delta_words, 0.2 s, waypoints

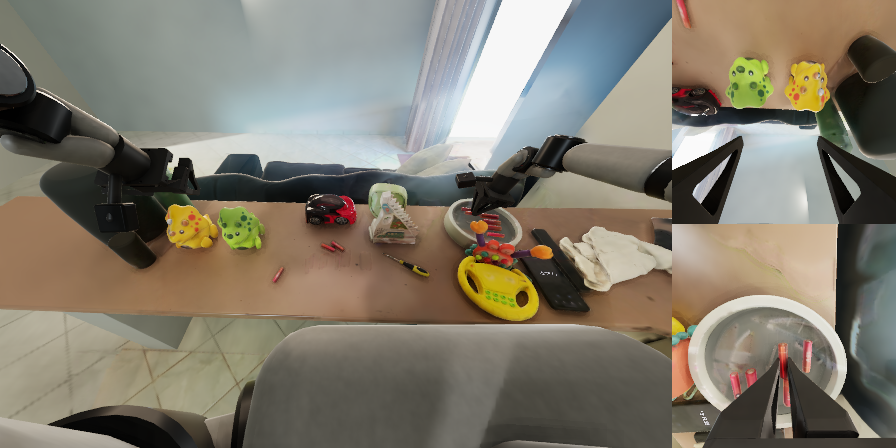R 422 438 468, -16 99 1, 18 2 98, 9. L -327 263 342, -2 89 46, -100 -1 -3, 90. Base. Camera 491, 0 73 69, 100 0 0

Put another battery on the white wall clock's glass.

R down 4 away 1 tipaway 0 close 9 L open 1 B500500500
